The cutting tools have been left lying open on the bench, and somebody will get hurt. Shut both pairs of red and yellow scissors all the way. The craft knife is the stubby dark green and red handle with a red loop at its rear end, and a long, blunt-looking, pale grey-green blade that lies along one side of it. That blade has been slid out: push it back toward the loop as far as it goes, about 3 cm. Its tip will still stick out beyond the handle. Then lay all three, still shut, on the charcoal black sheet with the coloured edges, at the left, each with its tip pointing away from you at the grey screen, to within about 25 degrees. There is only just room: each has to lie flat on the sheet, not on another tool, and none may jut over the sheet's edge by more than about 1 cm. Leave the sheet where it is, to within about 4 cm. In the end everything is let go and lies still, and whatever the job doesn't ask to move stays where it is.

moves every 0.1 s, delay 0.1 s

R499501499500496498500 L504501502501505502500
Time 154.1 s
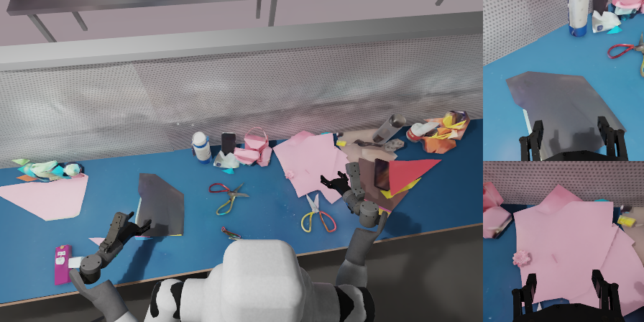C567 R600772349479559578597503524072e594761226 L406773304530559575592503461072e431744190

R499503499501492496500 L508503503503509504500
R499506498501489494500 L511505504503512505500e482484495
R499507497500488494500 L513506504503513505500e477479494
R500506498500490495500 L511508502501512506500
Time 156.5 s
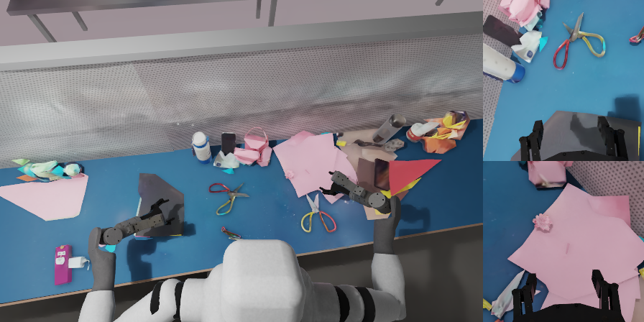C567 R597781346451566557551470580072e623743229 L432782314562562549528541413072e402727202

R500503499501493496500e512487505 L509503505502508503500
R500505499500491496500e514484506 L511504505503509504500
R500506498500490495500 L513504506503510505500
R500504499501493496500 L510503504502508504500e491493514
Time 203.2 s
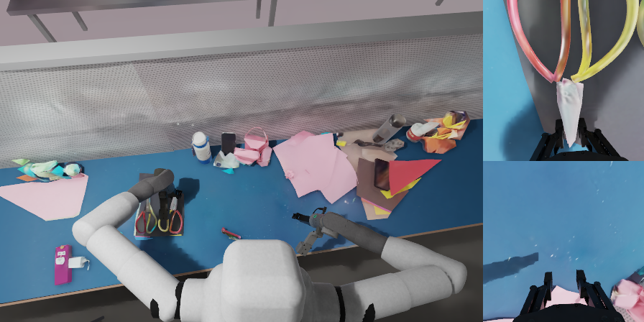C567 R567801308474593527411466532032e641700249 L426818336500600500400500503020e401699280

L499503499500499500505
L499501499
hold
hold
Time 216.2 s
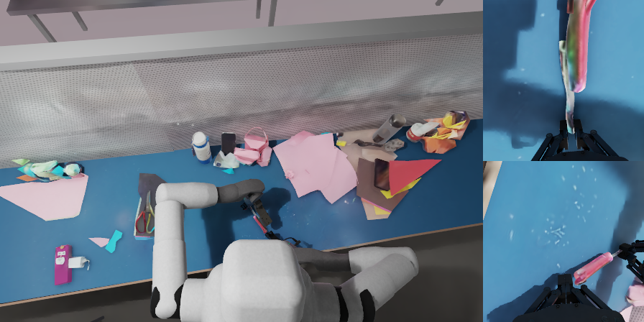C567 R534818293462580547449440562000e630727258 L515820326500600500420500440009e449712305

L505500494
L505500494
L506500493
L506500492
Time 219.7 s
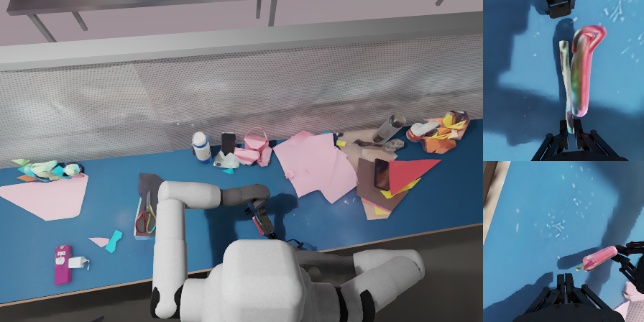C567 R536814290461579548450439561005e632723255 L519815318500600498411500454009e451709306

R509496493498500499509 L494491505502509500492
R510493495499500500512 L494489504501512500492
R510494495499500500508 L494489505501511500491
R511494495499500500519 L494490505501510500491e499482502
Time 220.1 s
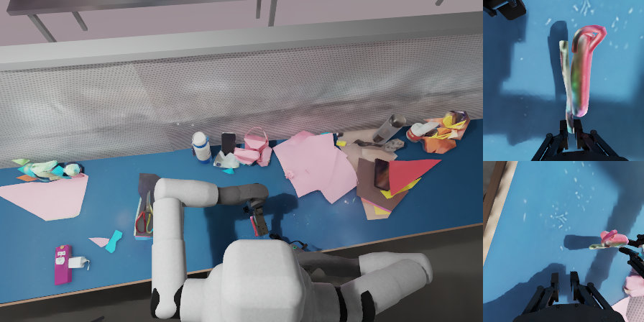C567 R539811289462579547450439562016e635719252 L518812318500600499405500469009e449705307

R512493496499500500518 L494491504501511501492e500481502
R512493496499500499512 L494490506502511501491
R510494497500500499520 L496493505502507500491
R508496496499500500518 L497496505
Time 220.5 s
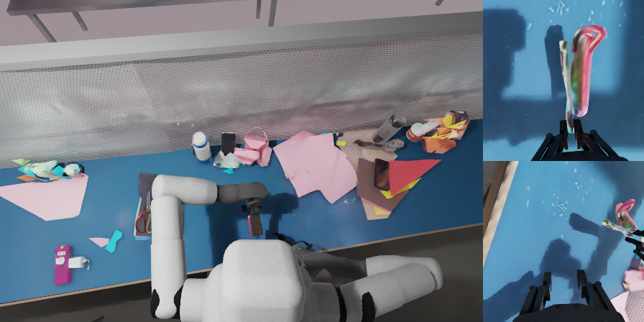C567 R543808288462579547450439561037e638715249 L517808318500600499401500484009e449700307

R507497496499500500511 L498497505501501500491
R507497497 L498497504501502500491
R506497497 L497497505
R505498497 L497498505501501500492
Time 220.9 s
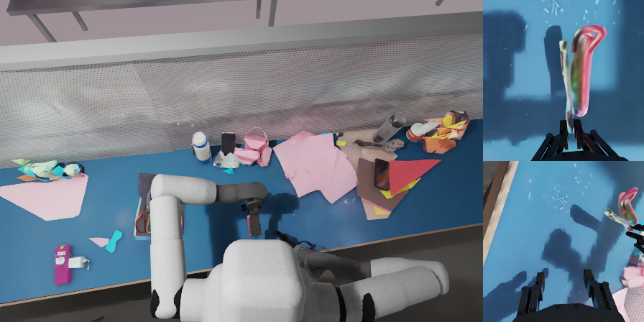C567 R546806288462579547450439561051e639712247 L516807318500600499401500487009e448698307

R505498497499500500516 L498499505e502493500
R505498497499500500516 L498499505e502493500
R505498497499501499510 L498499505
R504499497 L499499504
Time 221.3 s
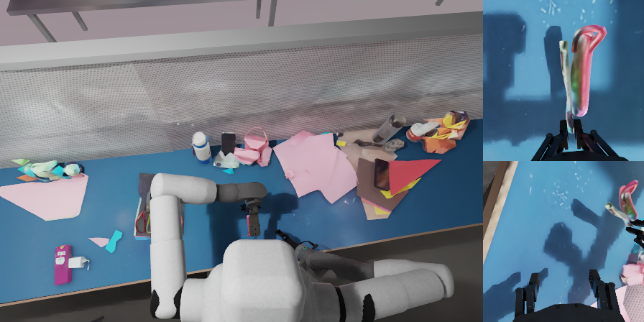C567 R547805288462579547450439561066e640709245 L516807318500600499401500488009e449697307

R504499497 L499499503
R504499496 L499499502
R504499496
R504499497
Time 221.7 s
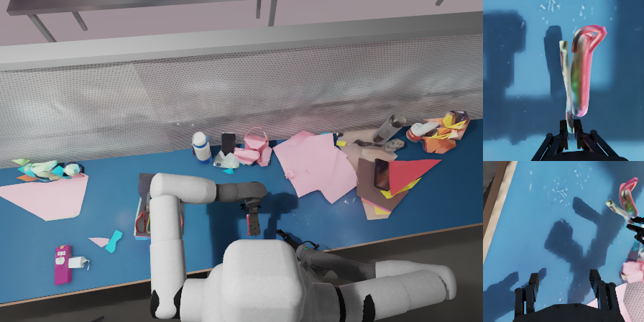C567 R549804288462579547450439562066e641708244 L516807319500600500401500488009e449697307

R504499497
R504499497499500500506
R504499497499500500506
R504499497
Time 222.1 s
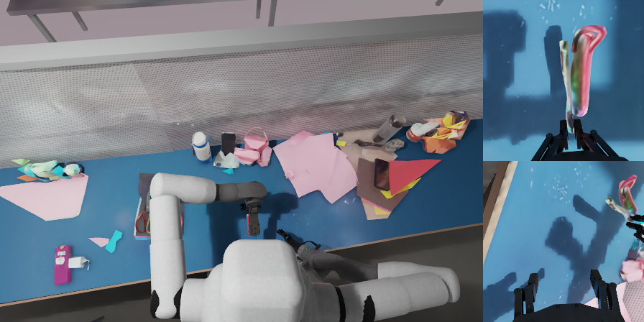C567 R550803288462579547450439561070e641707243 L515807319500600500401500488009e449696307

R503499496
R502500496
R501500496
R501500496
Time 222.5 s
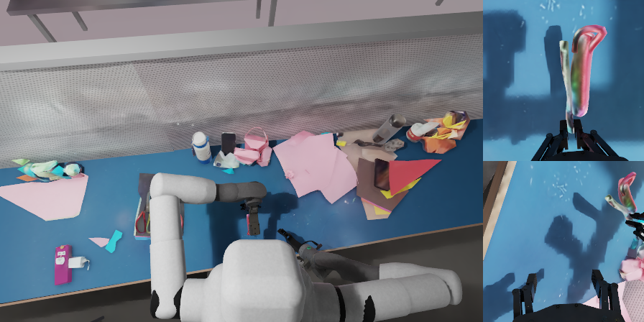C567 R550803288461579547450439561072e642706241 L515807319500600500401500488009e449696307

R501500496
R501499497
R501499498
R501499498
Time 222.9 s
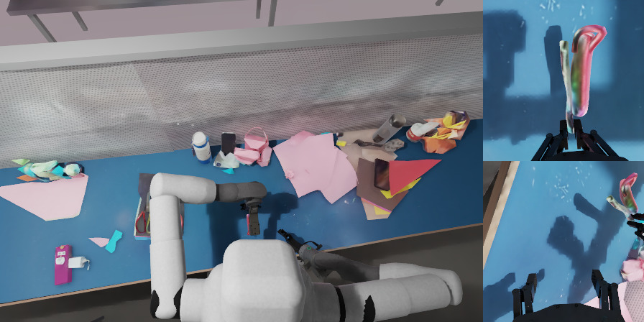C567 R551803287462580547450439562072e642706241 L515807319500600500401500488009e448696307

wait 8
R500500500 L499501506501500499491e498501500
L495501522503501497492e491501499
L486501543506502495491e481501497
L472501560508503493492e471501494
L456501568508504494492e463501491
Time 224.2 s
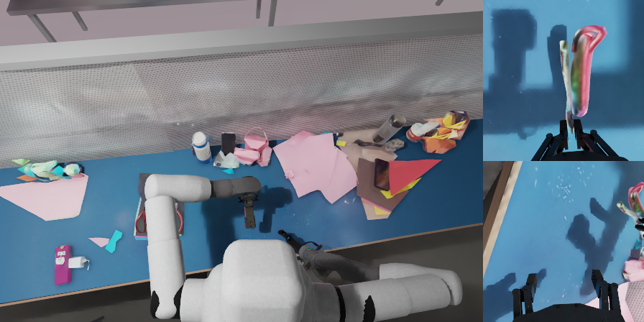C567 R551803287462580546450440562072e642706241 L512807331506600506401507492009e443697306

L436501569508504496492e459502488
L418501563507504498492e456502483
L399503549504503501492e454502480
L386504532500502504492e456502477
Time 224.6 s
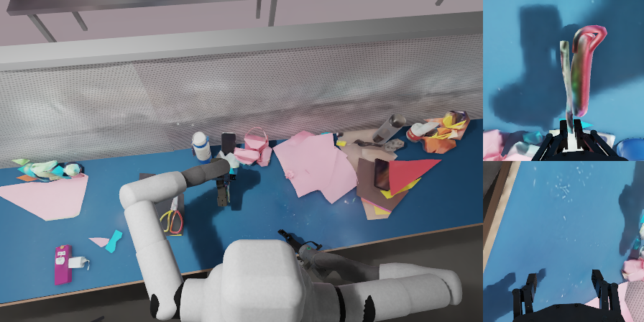C567 R551803287462580547450440562072e642706241 L485807356513598516401513502009e427697300

L379506512496500506492e459502474
L380505495493498507491e464502474
L389504481490497507492e469501475
L406502474490495506492e475501478
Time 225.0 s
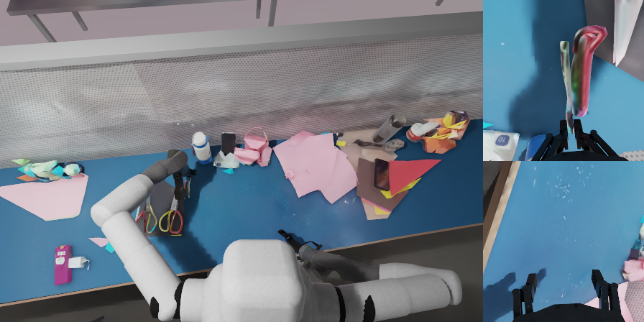C567 R551803287462580547450440562072e641706241 L439808359505599510400505504009e411697290

L428501475492495504492e481501482
L457501482495497502492e489500488
L483501492e496500495
L496500498
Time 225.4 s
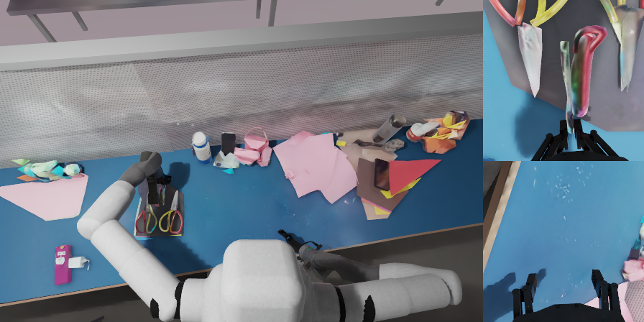C567 R551803287462580547450440562072e641706241 L414809350500600500400500499009e405697284

hold
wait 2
L499505500
L499511500
L500515499
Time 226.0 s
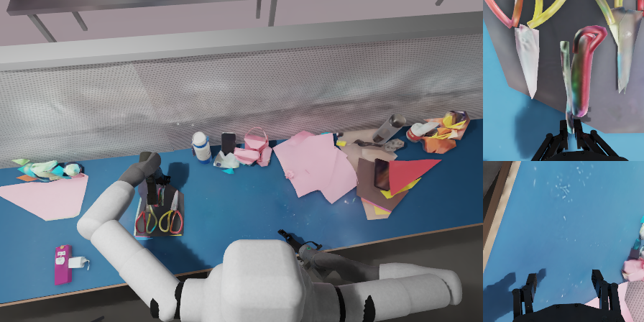C567 R551803287462580547450440562072e641706241 L414809350500600500400500499009e405698284

L500516498
L500516498
L500516498
L500516499
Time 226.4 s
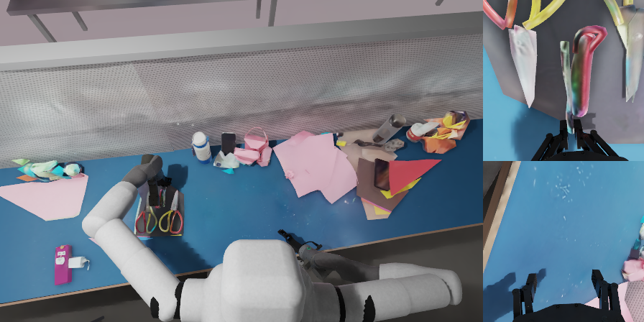C567 R551803287462580547450440562072e641706241 L414815350501600500400501499009e406701285

L500512499
L499508498
L499504499500500501514
L500503499500500501505
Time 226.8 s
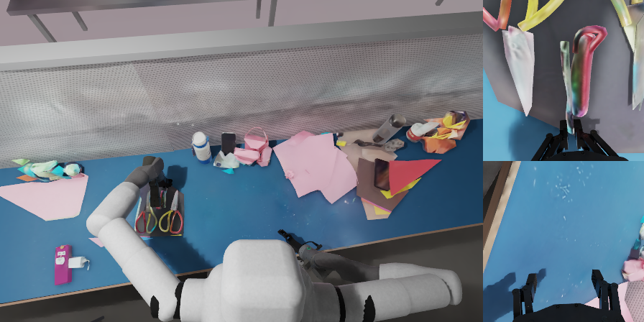C567 R551803287462580547450440562072e641706241 L414819350500600500400500498010e408703286

L501502499
L501502499
L501501499
hold
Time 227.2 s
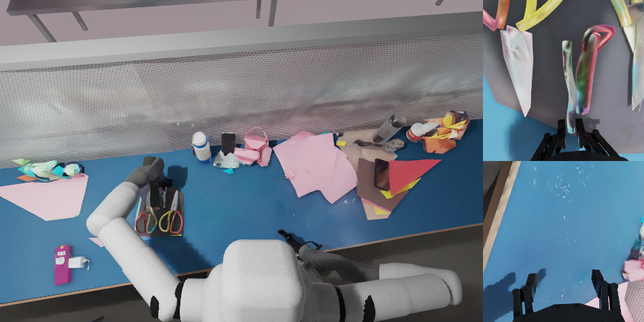C567 R551803287462580547450440562072e641706241 L414819350500600500400500498014e408703286

hold
L501499499500500500509
L500498499500500500509
L500492500500500500512
L499486501500500500507
L500483502
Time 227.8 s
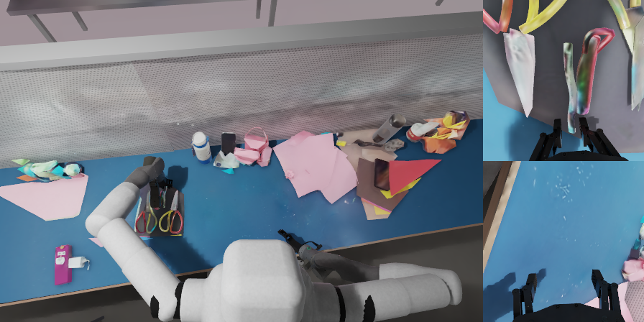C567 R551803287462580547450440562072e641706241 L414818349499600500400499499026e407702286

L499486502
L500486501500500499522
L500485501500499499522
L500484502501499500515
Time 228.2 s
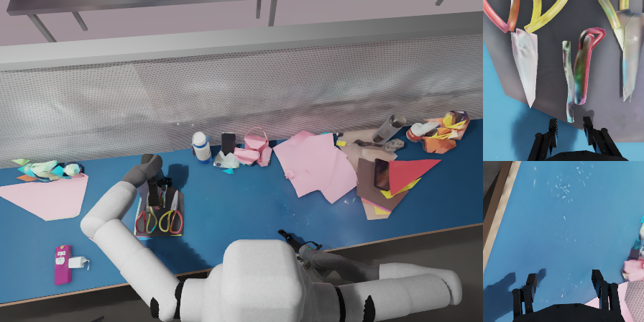C567 R551803287462580547450440562072e641706241 L414812349500600499400500499041e405699284

L500483502
L501483501
L500484502
L500485501500500500512
